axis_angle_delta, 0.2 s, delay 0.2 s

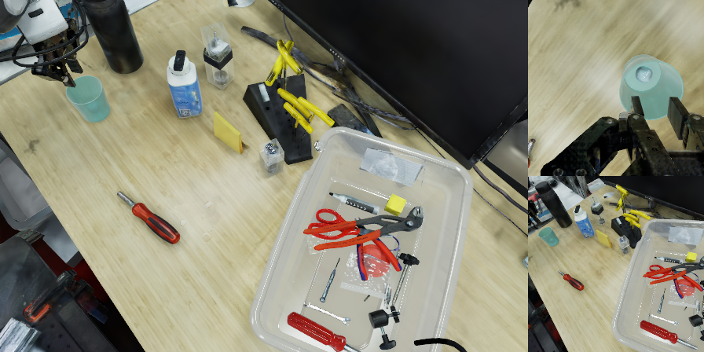R 457 386 134, 0 0 -100, 84 54 0, 30. Camera 309 -282 813, 33 32 -89, 69 -72 0

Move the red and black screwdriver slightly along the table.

position: -1.5 -6.2 1.6; rotation: -0.03 0.00 -1.00 3.7; gripper: 3.1
